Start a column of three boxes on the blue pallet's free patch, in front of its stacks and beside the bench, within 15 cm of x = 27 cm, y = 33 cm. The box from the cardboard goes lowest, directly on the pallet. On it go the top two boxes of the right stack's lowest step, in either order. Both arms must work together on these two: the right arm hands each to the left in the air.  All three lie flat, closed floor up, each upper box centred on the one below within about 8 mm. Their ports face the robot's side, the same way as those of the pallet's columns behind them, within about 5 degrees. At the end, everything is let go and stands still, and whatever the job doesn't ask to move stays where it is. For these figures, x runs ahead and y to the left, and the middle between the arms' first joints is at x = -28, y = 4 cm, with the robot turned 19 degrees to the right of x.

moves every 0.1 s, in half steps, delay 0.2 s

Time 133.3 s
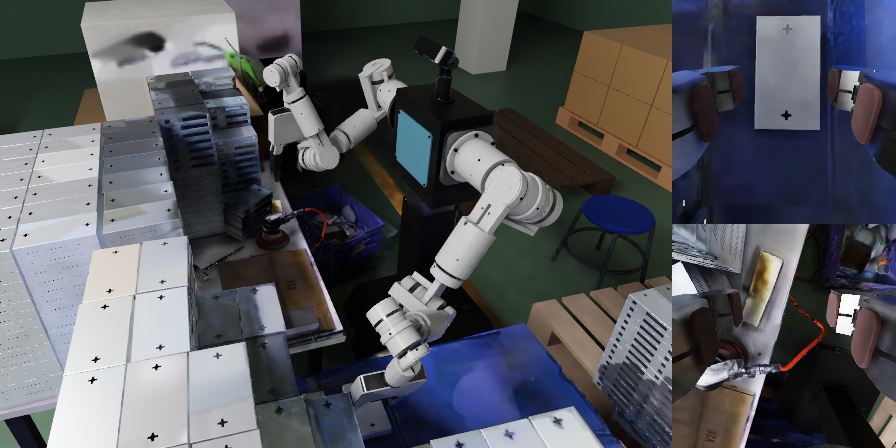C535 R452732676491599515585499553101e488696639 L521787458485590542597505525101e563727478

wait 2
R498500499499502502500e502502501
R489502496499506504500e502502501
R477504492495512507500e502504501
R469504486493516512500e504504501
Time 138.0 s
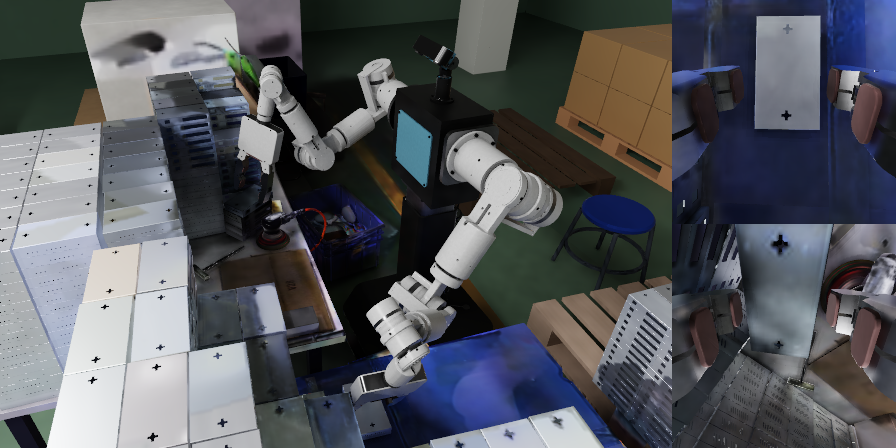C535 R419737647477597498581518444101e484700644 L521787458485590542597505525101e563727478

R499514502
R500510500
R500510500
R500510500
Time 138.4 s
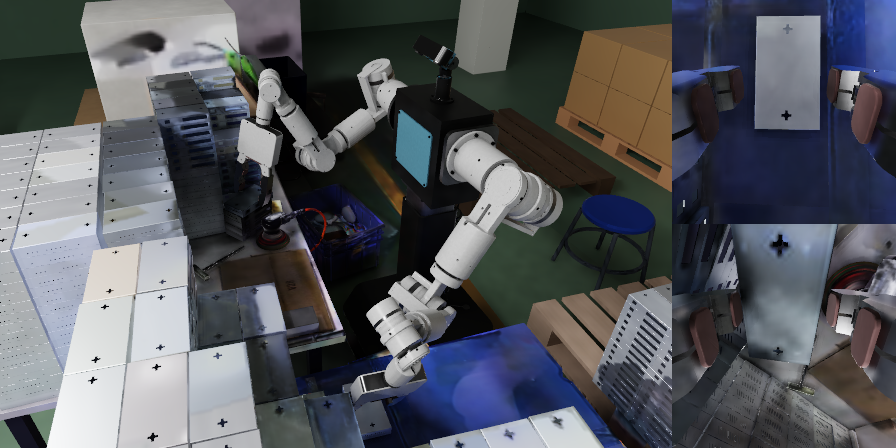C535 R419740647478597499581518445101e485701645 L521787458485590542597505525101e563727478

R500508500
R499504502
R497504501
R497504503
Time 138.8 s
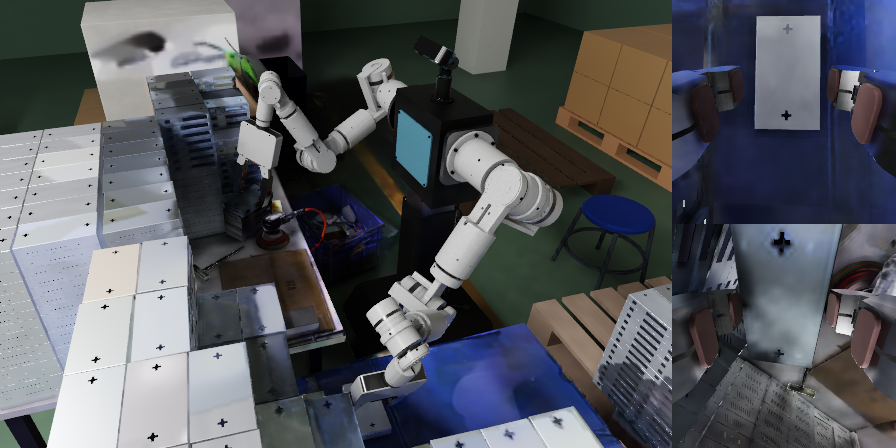C535 R418742647477597498581518445101e485702645 L521787458485590542597505525101e563727478

R497504508499500497500
R499502508497500497500
R502502507497500497500
R500502506497500497500
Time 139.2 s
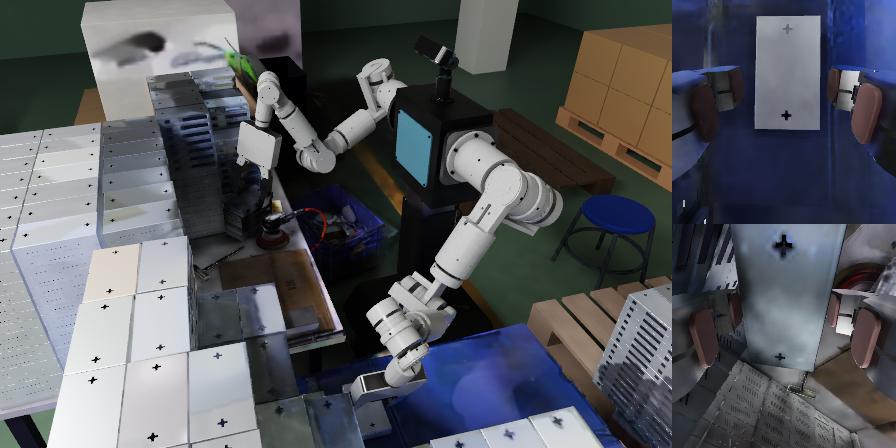C535 R418743648478598498581517444101e485703646 L521787458485590542597505525101e563727478

R502502505497500497500
R502502505497502497500
R502502505
R502502505499500497500e500490494
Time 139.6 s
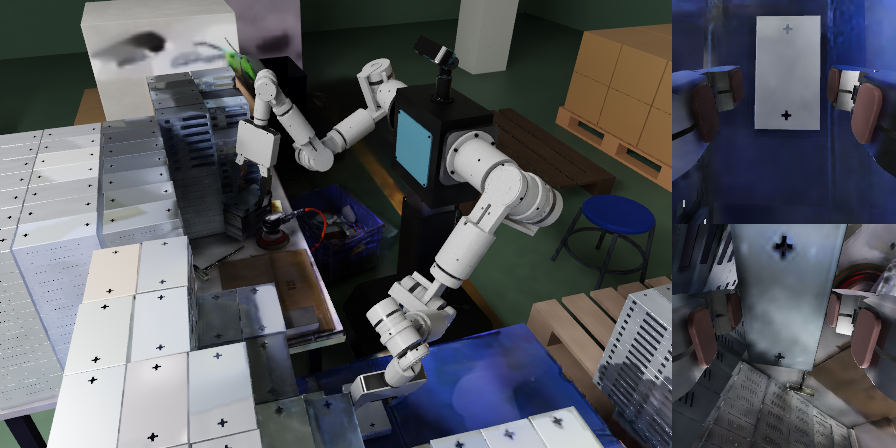C535 R418742649480598495582514445101e483702647 L521787458485590542597505525101e563727478

R503502503498500495500e498488493
R504502500
R503502503497500497500
R503502503
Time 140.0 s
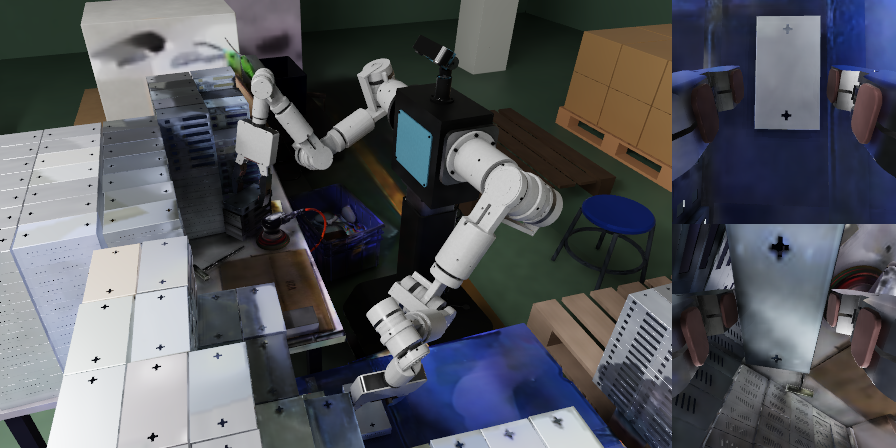C535 R418743650482598494582511445101e483700646 L521787458485590542597505525101e563727478

R503502503500502496500
R503504503498502495500
hold
hold
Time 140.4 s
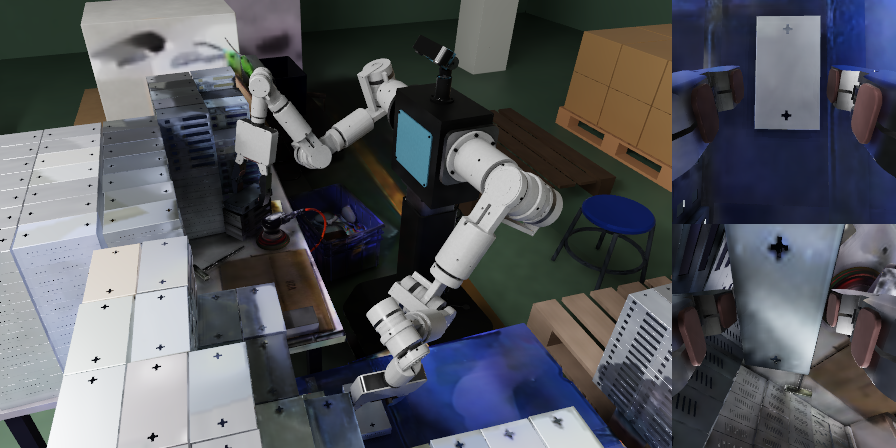C535 R418743650484598492583509445101e481699647 L521787458485590542597505525101e563727478

R508504501500502496488
R503498497501500498488
R501502496
hold
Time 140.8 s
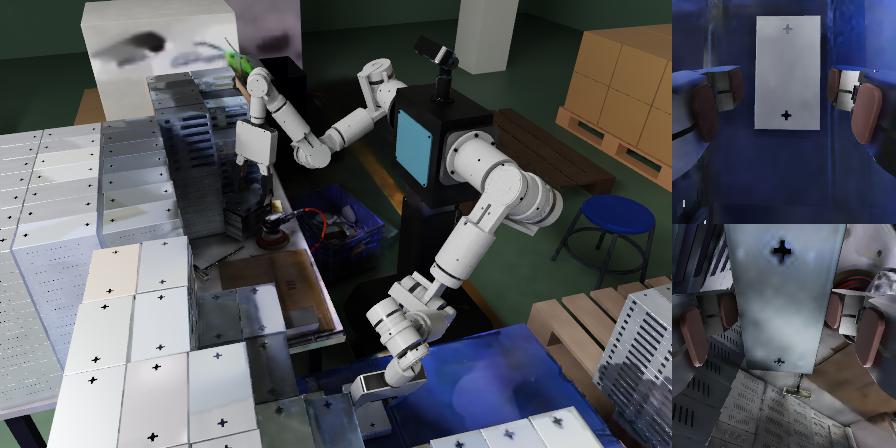C535 R420744651487599492583507444092e481699647 L521787458485590542597505525101e563727478

hold
R500500500500500500505
hold
hold
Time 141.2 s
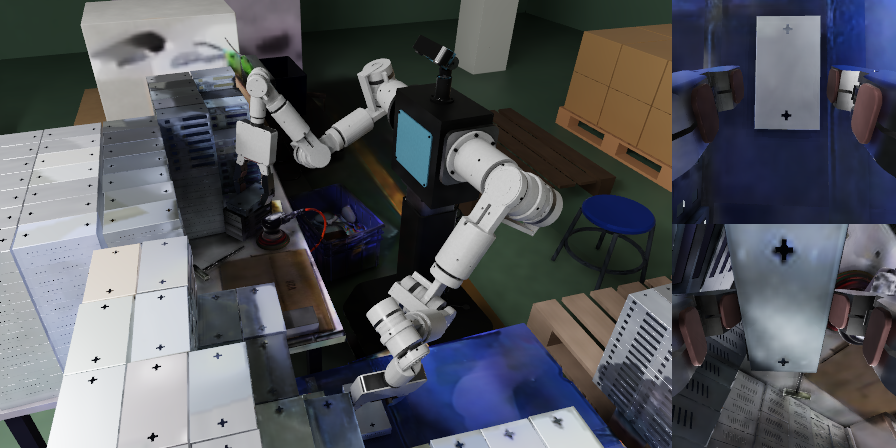C535 R420744651487599492582506444090e481699647 L521787458485590542597505525101e563727478

R500498500500500500505
hold
hold
hold
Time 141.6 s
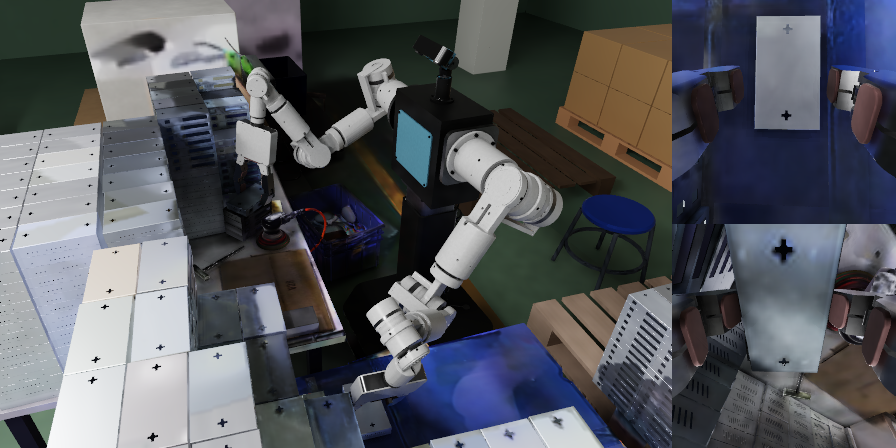C535 R420744651487599492582506444090e481699647 L521787458485590542597505525101e563727478

hold
R502498494
R503496491499500502500
R503494491500500504496
R506494489
R505494491503500503500
R503492492504500506500
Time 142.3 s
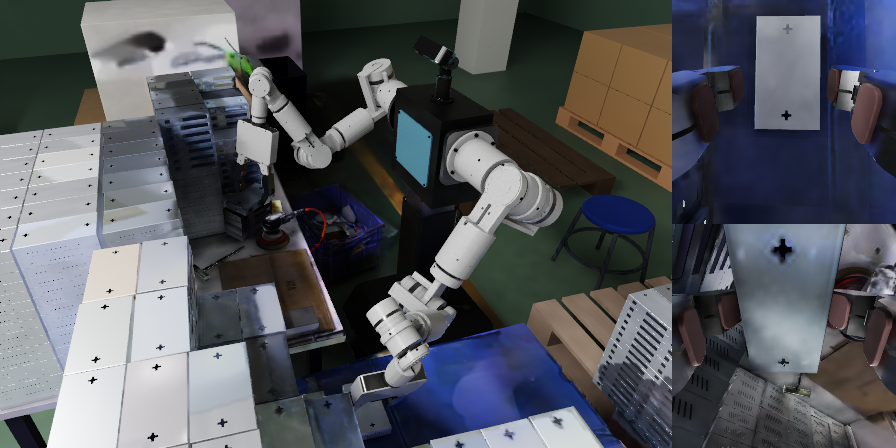C535 R420743649485599492582508444087e482699646 L521787458485590542597505525101e563727478

R503488492505500508496
R503488492505500508500
R503488492505500508500
R503486492506500507508
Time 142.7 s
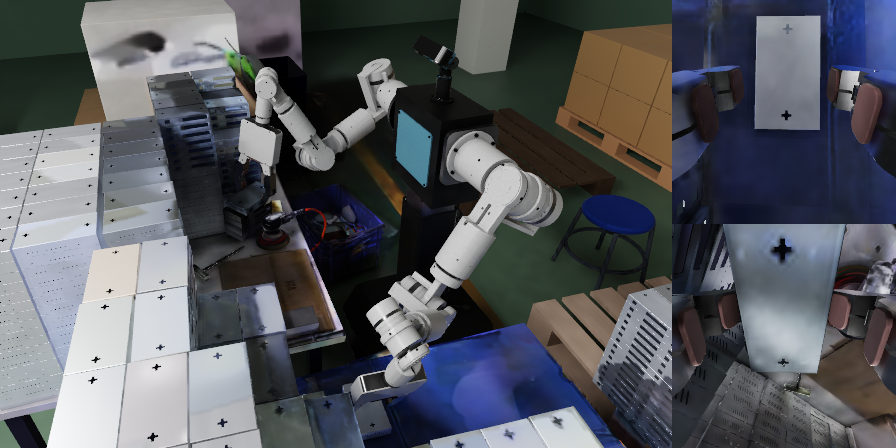C535 R421741648481598496582514444087e485700644 L521787458485590542597505525101e563727478

R503486491504500506500
R504486489504500508500
R503492492e501508503
R501498496e495506509
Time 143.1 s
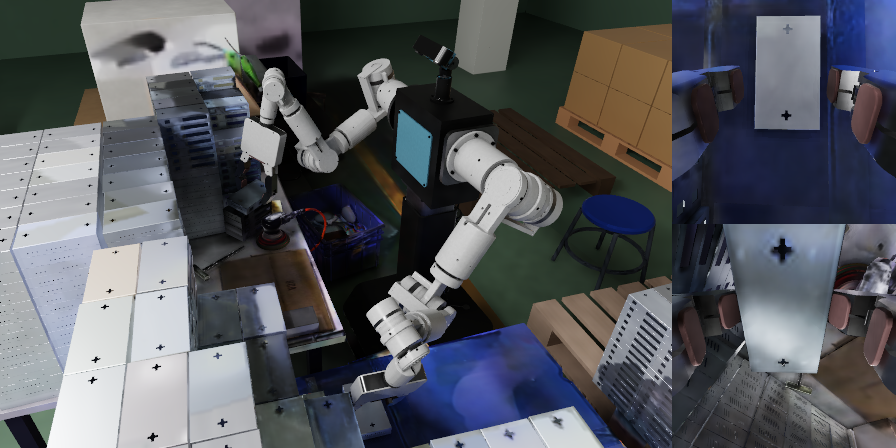C535 R422738646476597500581520444087e487701642 L521787458485590542597505525101e563727478

hold
hold
hold
R500500494502494501500
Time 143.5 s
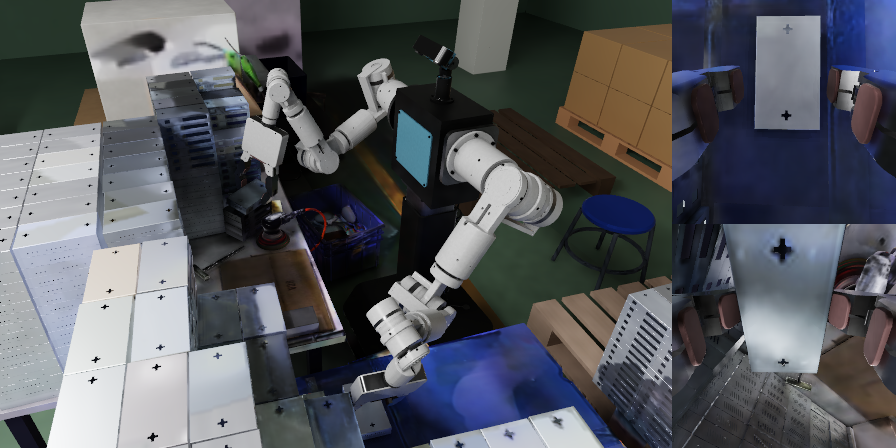C535 R422737645474597500580522445087e488702642 L521787458485590542597505525101e563727478

R499500485501488503500
R498498478500482504500
R499496474502478505500
R499498480502484505500
R499498480500484504500
